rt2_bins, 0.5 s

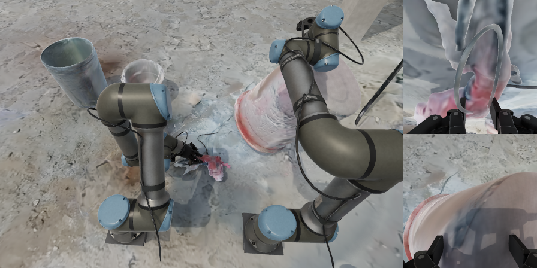R 683 -434 585, 52 -13 -85, 10 -97 21, 88. L 393 1 97, 7 -65 -75, 99 13 -1, 35. Camera -194 -18 1195, 57 2 -82, 6 -100 2

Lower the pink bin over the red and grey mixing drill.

0 116 128 127 128 129 147 0 128 128 128 128 128 128 255
